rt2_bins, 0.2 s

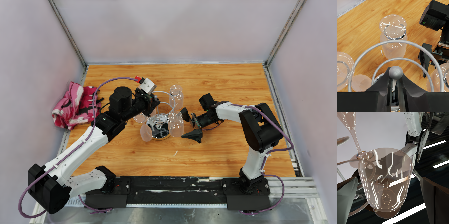R 212 -16 179, -40 91 -10, -92 -39 8, 93. L 289 76 272, 67 -69 -27, -72 -70 0, 6. Camera -177 13 968, 51 2 -86, 0 -100 -2

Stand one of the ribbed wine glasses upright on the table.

0 126 132 128 128 129 131 2 128 128 128 128 128 128 255
